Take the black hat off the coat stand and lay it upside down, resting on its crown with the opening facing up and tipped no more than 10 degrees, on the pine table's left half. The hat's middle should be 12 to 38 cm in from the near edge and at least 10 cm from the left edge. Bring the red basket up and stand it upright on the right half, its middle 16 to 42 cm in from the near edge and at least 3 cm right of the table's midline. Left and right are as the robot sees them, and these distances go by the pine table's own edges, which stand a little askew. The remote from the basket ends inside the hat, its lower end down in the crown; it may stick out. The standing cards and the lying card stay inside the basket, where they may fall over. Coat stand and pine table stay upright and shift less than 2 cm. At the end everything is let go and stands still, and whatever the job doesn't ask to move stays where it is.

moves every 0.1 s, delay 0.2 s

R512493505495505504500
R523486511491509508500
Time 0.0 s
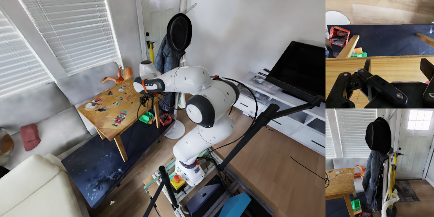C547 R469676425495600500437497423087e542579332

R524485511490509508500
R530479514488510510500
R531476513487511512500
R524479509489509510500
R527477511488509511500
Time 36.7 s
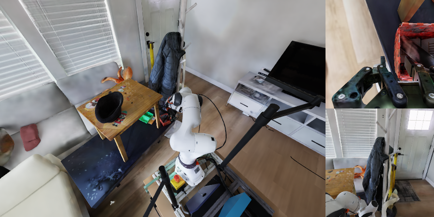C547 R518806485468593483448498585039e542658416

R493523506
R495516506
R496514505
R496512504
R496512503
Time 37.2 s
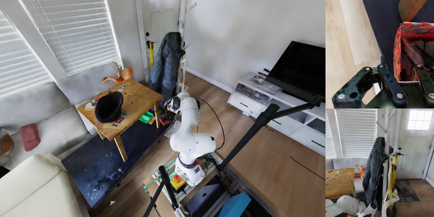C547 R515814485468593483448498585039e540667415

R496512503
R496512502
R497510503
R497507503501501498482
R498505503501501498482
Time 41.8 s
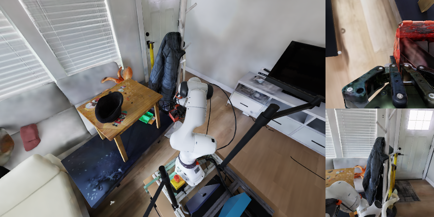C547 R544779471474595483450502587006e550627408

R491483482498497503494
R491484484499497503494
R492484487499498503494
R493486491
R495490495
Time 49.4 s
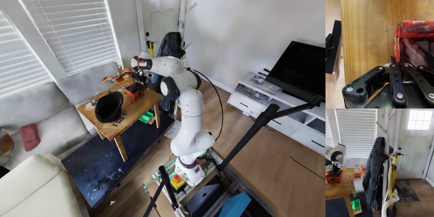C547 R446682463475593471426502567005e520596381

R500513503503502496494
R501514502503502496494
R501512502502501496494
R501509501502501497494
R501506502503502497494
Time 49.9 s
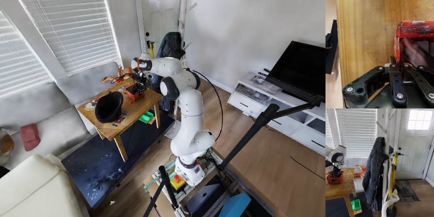C547 R445686464475593471427502568005e520597382

R501504502503502497494
R501504502503501497494
R502504501503501497494
R501504500502502497494
R502504500502502497495
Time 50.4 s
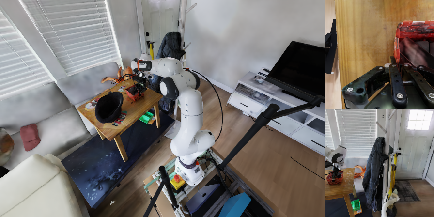C547 R445687464476593472426502568005e520598382

R503503499
R503503499
R504502499
R504502499
R504502499
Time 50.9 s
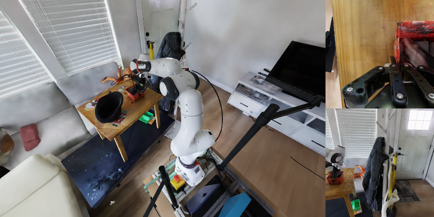C547 R445687465477594474427502569005e519597382

R504502499
R503502499
R502502499499499500526
R502502499499499500526
R501502499499499500524
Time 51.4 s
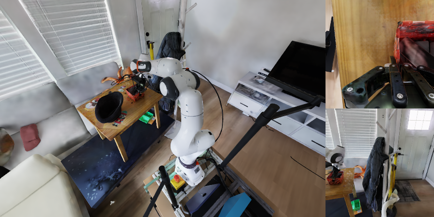C547 R445687465478594474428502569006e520597381

R497498500500499501515
R494494501500499502505
R494494502
R495494502
R496494502
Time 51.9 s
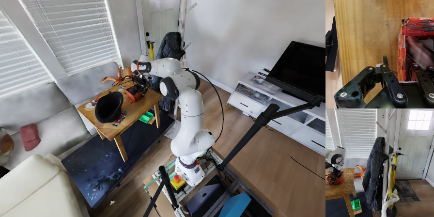C547 R447689464479594473428503569031e520597381

R497496501
R497498500
R498499499
R498500498
R500480505500497500519
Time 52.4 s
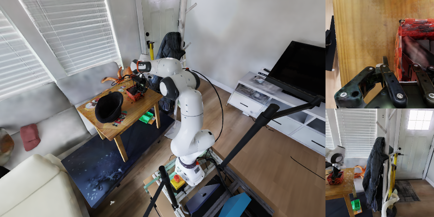C547 R446688465478594475427502569031e519597381

R503461512502493499519
R499457515504486498516
R495462518507481496507
R490475518509477495500
R485486518510475494500
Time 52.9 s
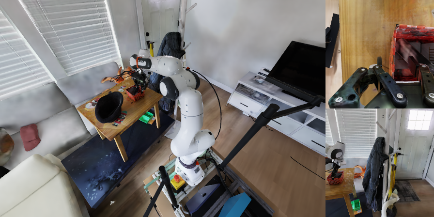C547 R445677467479594475422499563050e519597382

R483491518510474494500
R483492519510474494500
R484491520510474494500
R485489521510474494500
R485488521510474494500
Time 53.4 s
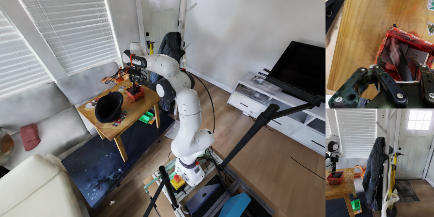C547 R439669470490598482406496535050e514601384

R485488521510474495500
R490493517507482496500
R495498513504490497500
R500502511502496497500
R503504509502498497500
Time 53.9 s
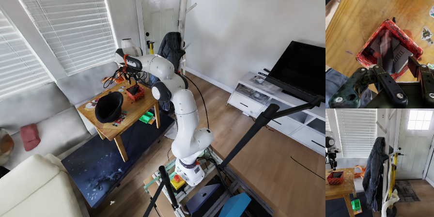C547 R433664474497600491400497505050e508606386

R503504508502499497500
R503503506501499497500
R502503504
R501502503
R500501502
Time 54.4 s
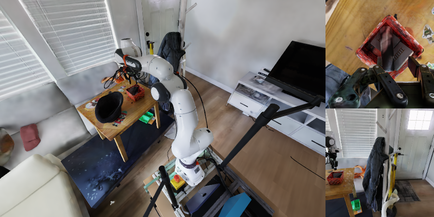C547 R434664476499600492400499503050e506608388

hold
hold
hold
hold
hold
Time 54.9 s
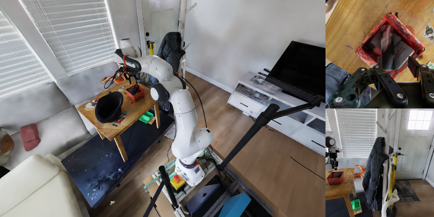C547 R434664477500600492400500502050e506610389

hold
R501515499
R502530499500498500500
R503541499
R503548499
R505548499501499501500
R507534499
R507529498
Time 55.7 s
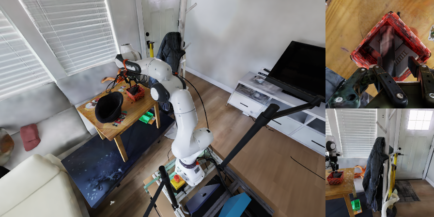C547 R433675477501600491400501500050e506610389

R507524498
R507522497
R507515497
R507513498
R508511498
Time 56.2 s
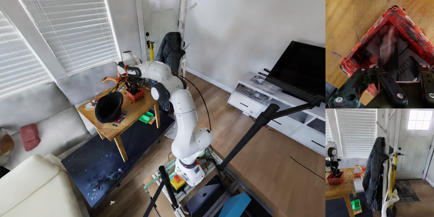C547 R433687476501600491400501500050e506610389

R508510499
R508510499
R508509499
R507509499
R507509499
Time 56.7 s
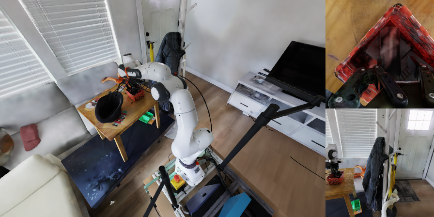C547 R433691476501600491400501499050e507610389

R507507499
R507505499502501501460
R507502499502501501460
R507503499502501501460
R506504499502501501463
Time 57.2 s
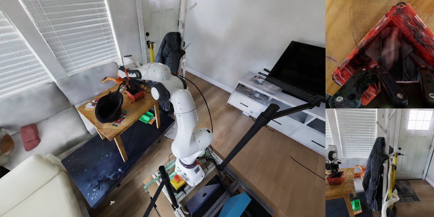C547 R433693476501600491400500499042e507610389

R506504499502501501465
R507504498501501500465
R507504497500501500465
R506504496
R504504496
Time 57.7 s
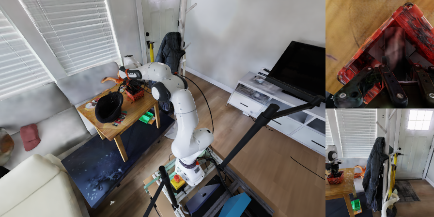C547 R433693477500600494400500500034e507608388

R502504496
R500504496
R499504497
R498504497
R498503497
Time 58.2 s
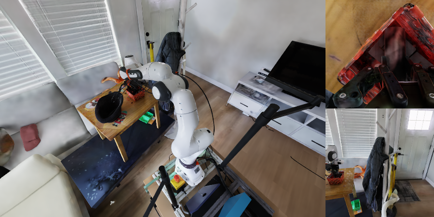C547 R435693476500600494400500500035e508607387

R498503497
R498503497
R498503497
R498503498
R498503498
R498503498
R498503498
R498503498
R498503498
R498503498
R498487498
R498471498
R498452499501499499490
R498434502504499500490
R496417506509499500490
R497409508512499500490
R498429507510499499490
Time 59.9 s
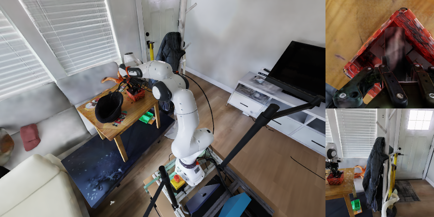C547 R435685475500600494400500501035e509605386

R497431503512496499490
R494431500514494498490
R487436488514487499490
R480440477513480499490
R477455468510476499490
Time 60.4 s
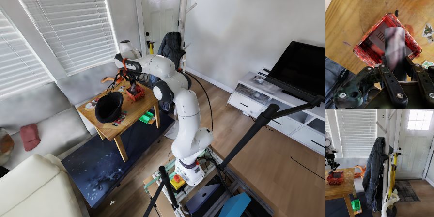C547 R432662475497600504400497497035e510599379

R476469465509475499490
R483480475507481500490
R483485476507480500490
R482486475507479501490
R484486479506482501490
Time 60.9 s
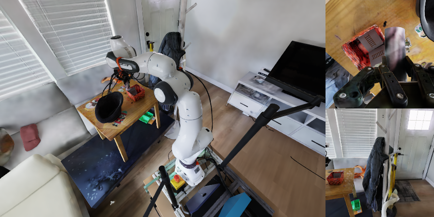C547 R423652462494599510404497471034e511593371

R481484474506481501490
R478482470506479502490
R481482476505482502490
R478482473505481503490
R476482470505479503490
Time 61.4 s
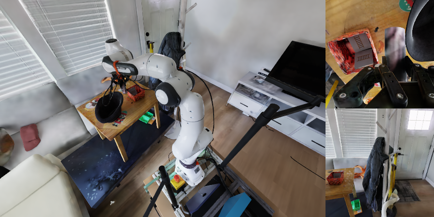C547 R417652451492599511414498450034e513590366

R479482476504482503490
R477482473504481503490
R475481470504479503490
R478481476504482503490
R477481475505481503490
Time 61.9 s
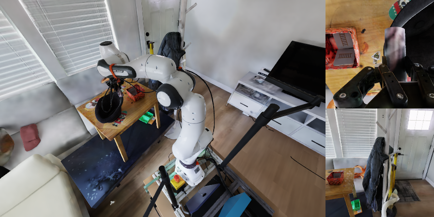C547 R410652440489599509427498431034e513588362

R477481476505482504490
R478481477504482504490
R483481484504487504490
R485481487504489503490
R486481490504490503490
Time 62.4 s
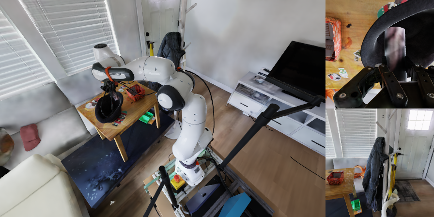C547 R403652429486599507444498417034e513587359

R485481490504490503490
R486481491503491504490
R486481492503492504490
R487481493503492504490
R488481494504493503490
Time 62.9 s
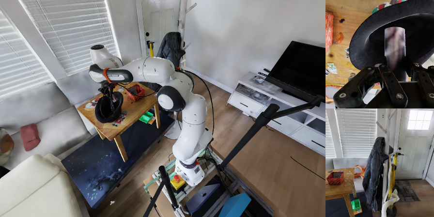C547 R400651424485599506453498412034e513587358

R488481494504493503490
R488481495504494503490
R490481498504496503490
R492481501503497504490
R493482503503498504490
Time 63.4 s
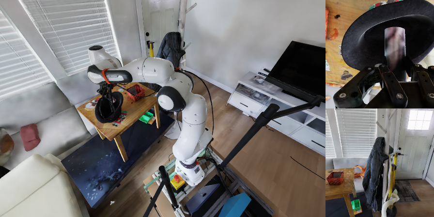C547 R398651421484599505458498409034e512587357

R493482503503498503490
R494482503503498503490
R495483503503498503490
R496486503502499502490
R497492502
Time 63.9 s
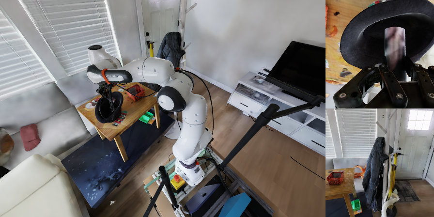C547 R397649421482598506460499408034e513587357

R497497502
R498501502
R499503501
R499503501
R499503501
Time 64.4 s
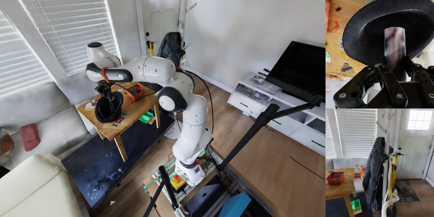C547 R396646421481598508461500408034e513586356

R499502501
R499501501
R500500501
hold
hold
hold
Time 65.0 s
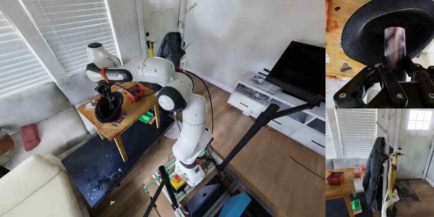C547 R395647422480598507461499408034e513587357

hold
hold
hold
hold
hold
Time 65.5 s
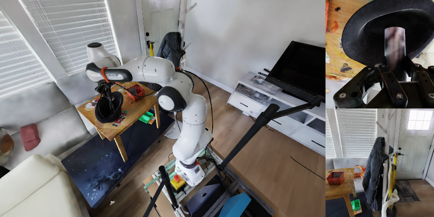C547 R396647422481598507461499408034e512587357

hold
R499515497
R497529494500501500490
R496542492
R495550492501503501490
R495553493502503501490
R496551494502503502490
R498549495502503502490
R499544497502503502490
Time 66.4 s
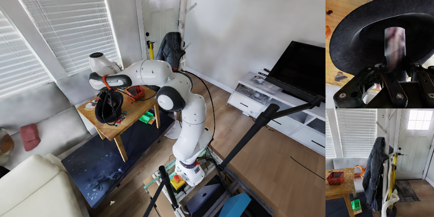C547 R395661420483598506461499408034e511588358

R500538498502503502490
R500532499502503502490
R500525499502503502490
R500520500502503502490
R500517500502503502490
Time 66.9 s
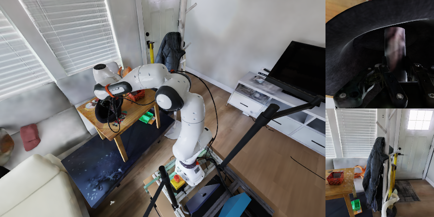C547 R394676419483598506461499408034e510589360

R500514500502502502490
R500514500502502502490
R500513500502502502490
R500513501502503502490
R500512501502503502490
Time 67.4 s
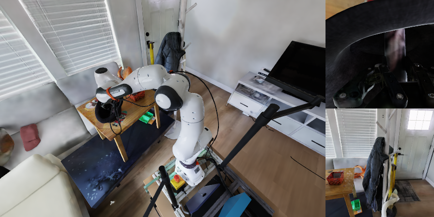C547 R394681418483598506461499408034e509589361

R500510501502503502490
R499507500502503502490
R499505500502503502490
R499503500502502502490
R500503500502502502490
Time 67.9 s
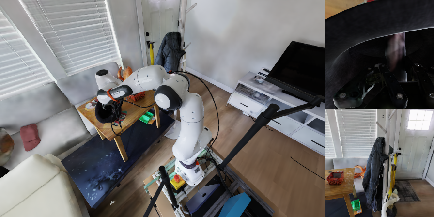C547 R395684419483598507461499408034e509590361

R500503500502502502490
R501503499
R502502499
R503501498
R504501498
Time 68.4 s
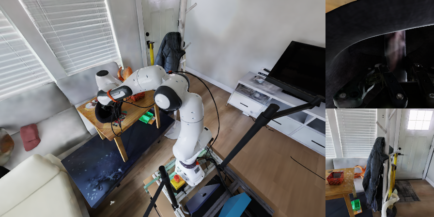C547 R393684419481598508460500409034e509590361

R504501498
R504501498
R503501499
hold
hold
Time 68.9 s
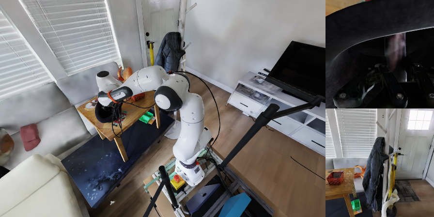C547 R394684419481598509459500409034e509589360

hold
R501500500499500500516
R500500500499500500516
R500499500499500500516
R500498500499500500509
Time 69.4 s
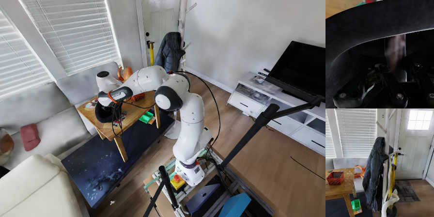C547 R394685418481598509459500409037e509589360

R498497500
R498497500
R498497500
R498497500
R498497500
R498498500
hold
R503479498
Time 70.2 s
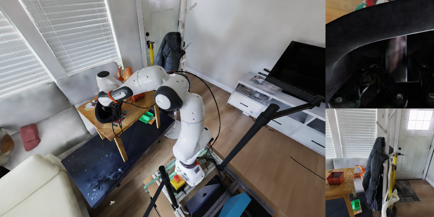C547 R395685419481598509459500409050e509589360

R507459496
R508439495501499499537
R507428493502499499537
R503426492502499498534
R499429492502499498524
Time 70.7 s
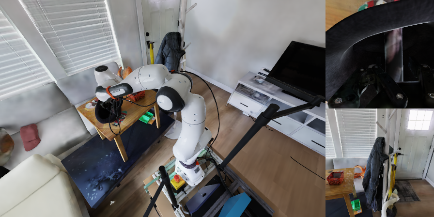C547 R396673418482598508458500409057e511587357

R495432494502499498514
R491435496502499498505
R491457499
R492478502
R493497505
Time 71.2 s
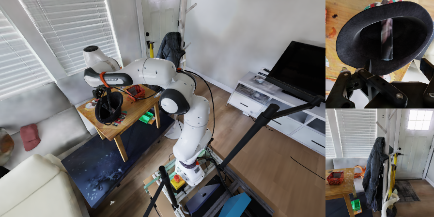C547 R397645414484598510459502409086e514585352

R493506507
R493508507
R493507507
R494505506
R495502504
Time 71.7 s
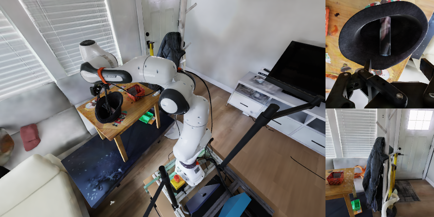C547 R396641414484598510459503409086e514585353

R497500502
R499498501
hold
hold
hold
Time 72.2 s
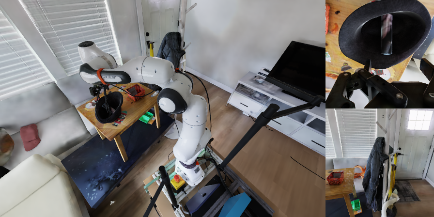C547 R394642415485598511459504409086e512586354

R502501499
R502501499
R502501499
R502501499
R502501499
R502501499
R502501500
R502501500
R502501500
R502500500
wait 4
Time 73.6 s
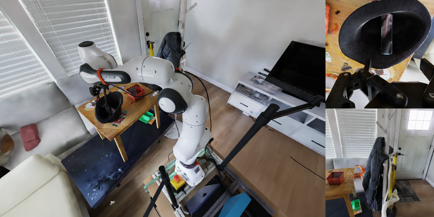C547 R394642415485598511459504409086e512586354

hold
hold
hold
hold
hold
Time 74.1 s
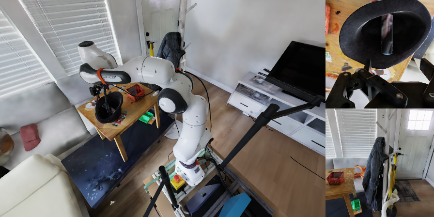C547 R395642415485598511459504409086e512586354

done
